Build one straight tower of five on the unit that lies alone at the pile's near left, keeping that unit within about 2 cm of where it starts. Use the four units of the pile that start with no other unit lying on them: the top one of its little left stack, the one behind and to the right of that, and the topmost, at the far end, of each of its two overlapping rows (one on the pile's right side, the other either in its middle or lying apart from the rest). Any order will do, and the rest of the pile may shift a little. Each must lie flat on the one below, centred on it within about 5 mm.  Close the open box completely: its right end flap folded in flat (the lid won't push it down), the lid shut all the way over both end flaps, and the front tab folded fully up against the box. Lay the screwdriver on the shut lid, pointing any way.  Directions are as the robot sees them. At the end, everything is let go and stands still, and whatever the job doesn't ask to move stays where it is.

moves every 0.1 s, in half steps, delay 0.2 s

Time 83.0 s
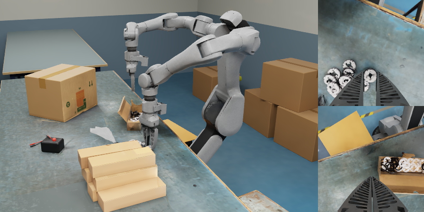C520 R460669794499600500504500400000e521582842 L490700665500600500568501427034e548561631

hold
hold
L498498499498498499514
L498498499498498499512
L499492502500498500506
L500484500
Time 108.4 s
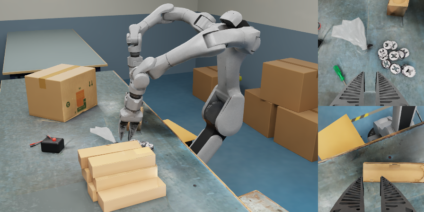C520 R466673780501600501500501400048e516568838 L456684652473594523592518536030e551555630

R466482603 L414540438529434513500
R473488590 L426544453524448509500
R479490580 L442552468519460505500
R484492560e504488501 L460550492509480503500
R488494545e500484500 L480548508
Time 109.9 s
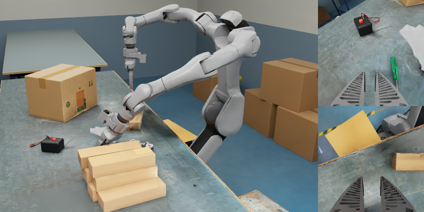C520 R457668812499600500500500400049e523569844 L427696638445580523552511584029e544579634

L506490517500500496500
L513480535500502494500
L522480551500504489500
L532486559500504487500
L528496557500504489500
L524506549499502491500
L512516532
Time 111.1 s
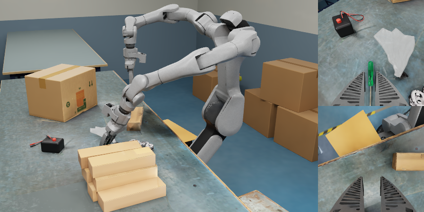C520 R457668812499600500499500400049e523569844 L433696657455586525557506582029e543575636

hold
L499508502500502500500
L497516503500504500500
L494520504
L494522504
L496518505
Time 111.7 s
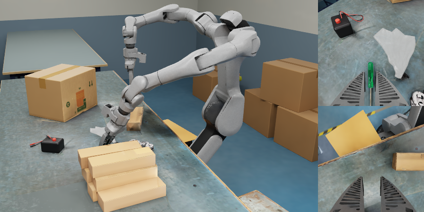C520 R457668812499600500499500400049e523569844 L432697657455585526558505581029e542576637

L499514504
L499510502
L500506500
L500504500498502499495
L501502498498502499495
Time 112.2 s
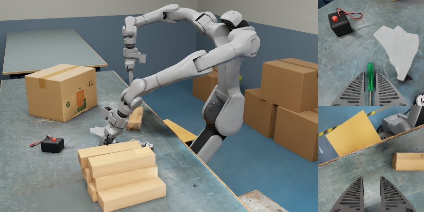C520 R457668812499600500499500400049e523569844 L431700658455586526558505581029e540578640

L501502498500500500490
L501502496500500500490
L501502496500500500491
L501502496500500500492
L501502498500500500495
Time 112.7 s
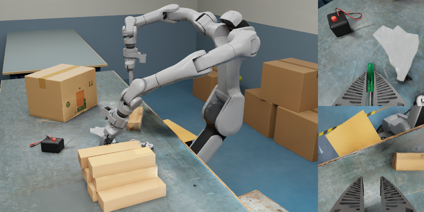C520 R457668812499600500499500400049e523569844 L431700659456586526558505581016e540579640

L501502498500500500495
L501492498500500500505
L503484499
L510464502
L518448502
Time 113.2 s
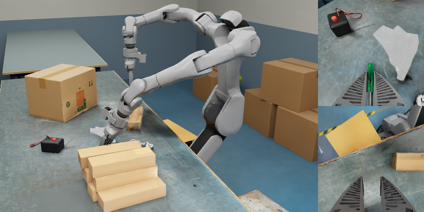C520 R457668812499600500499500400049e523569844 L431700658456586527559505581016e541578639

L520440503
L518438502
L514444503
L511452504
L506470502
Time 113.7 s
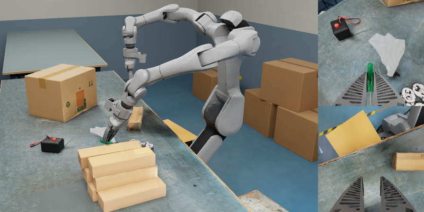C520 R457668812499600500499500400049e523569844 L436689660456586526559505581016e546570632

L500486500
L497494501
L499494502
L499494502
L497494501
L497496501
hold
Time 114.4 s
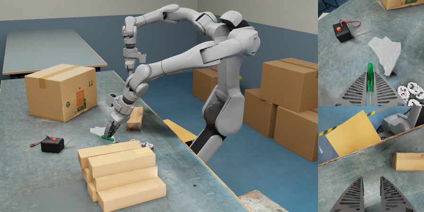C520 R457668812499600500499500400049e523569844 L438685660456586526559505581016e548566630

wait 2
L514490524500508500500
L531480548500516500500
L549474576498524499500
L560472597498532499500
L551480617498536499500
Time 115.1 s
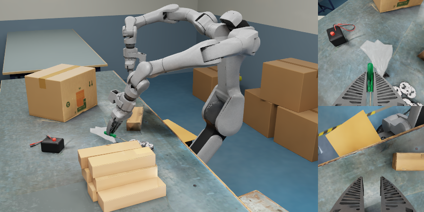C520 R457668812499600500499500400049e523569844 L442681668458585530565505576016e549564629

L541490626500536500500
L532498638500536500500e473512528
L527504640500536500500e465518538
L535520641501534498500
L531516641500534500500
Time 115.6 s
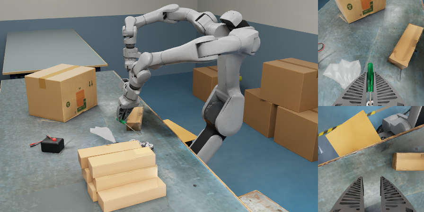C520 R457668812499600500499500400049e523569844 L452677699468586541584506553016e546561633

L528506645500536500500
L528506645500536500500
L527506646502536501500
L529508647502536501500e464528591
L527508640500534500500e471530596
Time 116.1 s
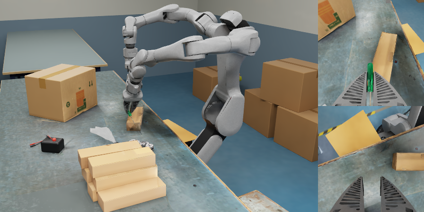C520 R457668812499600500499500400049e523569844 L459679733483586548596505526016e536564650

L530512633501532498500
L525518612501524498500
L521524593502516501500
L518530566500510500500
L516532544
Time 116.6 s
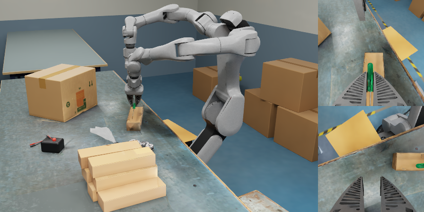C520 R457668812499600500499500400049e523569844 L464681764495586551600505502016e530569673

L509526522
L505522508
L504516501e500516494
L504514501e499516491
L505514498
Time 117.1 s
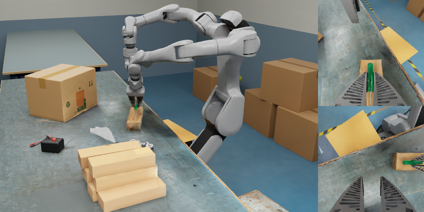C520 R457668812499600500499500400049e523569844 L466686772496586551600505499016e530574681

L504510495
L501506496
L501504498
L501504498
L503504499
hold
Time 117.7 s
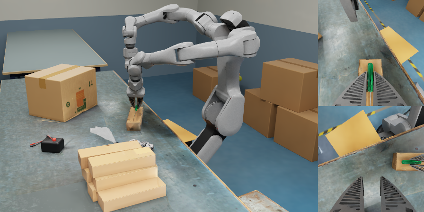C520 R457668812499600500499500400049e523569844 L466687772496586551600505499016e530576681

hold
hold
hold
L501500498502498501514
L501500498502498501512
L501490492500500500508
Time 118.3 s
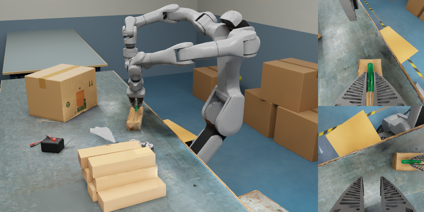C520 R457668812499600500499500400049e523569844 L466688772496586551600505498018e530576680

L502478490
L501456475
L503440463
L513442454500498500524
L522452453499498502524
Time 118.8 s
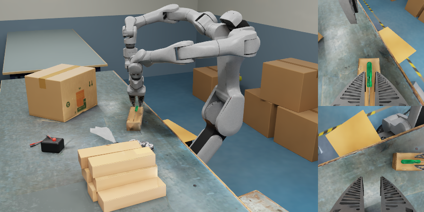C520 R457668812499600500499500400049e523569844 L468683768497586551600505498026e530573675

L519464460499498502512
L516472469
L506484483e507498470
L500492494e504504484
L503504497
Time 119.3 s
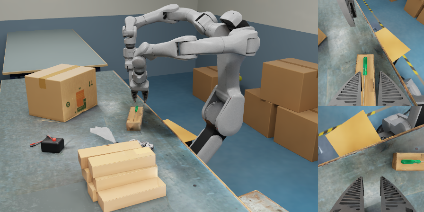C520 R457668812499600500499500400049e523569844 L472673760496586551600505499049e532565662

hold
hold
hold
hold
hold
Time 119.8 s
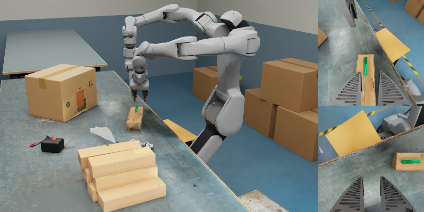C520 R457668812499600500499500400049e523569844 L472673760496586551600505499049e532566661

hold
hold
hold
hold
hold
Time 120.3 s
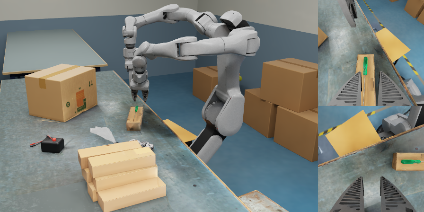C520 R457668812499600500499500400049e523569844 L472673760496586551600505499049e532566661

hold
hold
hold
hold
hold
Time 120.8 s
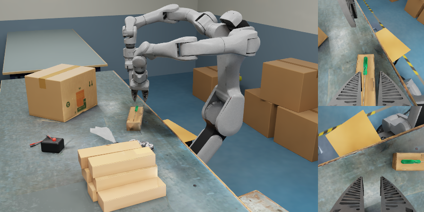C520 R457668812499600500499500400049e523569844 L472673759496586551600505499049e532566661

hold
hold
hold
hold
hold
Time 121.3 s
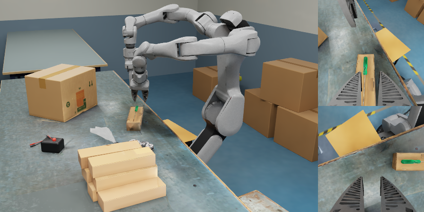C520 R457668812499600500499500400049e523569844 L472673759496586551600505499049e532566661

done
